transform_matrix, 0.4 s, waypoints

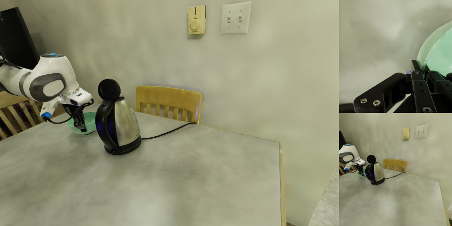R 652 231 53, 13 17 -98, 64 74 21, 7. Camera 278 -465 443, 77 46 -45, 48 -87 -7
matrix: -0.760 0.637 0.132 0.652 0.650 0.742 0.165 0.231 0.007 0.212 -0.977 0.053; gripper: 0.007

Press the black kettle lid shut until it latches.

matrix: -0.760 0.637 0.131 0.654 0.650 0.744 0.155 0.228 0.001 0.203 -0.979 0.052; gripper: 0.044
